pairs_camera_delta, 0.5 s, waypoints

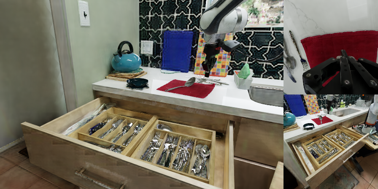R 340 -102 897, 1 88 48, -67 36 -65, 0. Camera 298, 0 -94 -34

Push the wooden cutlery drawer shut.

position x=-129 y=+59 z=-146 rotation rx=+12.1 ry=+20.6 rz=+11.3
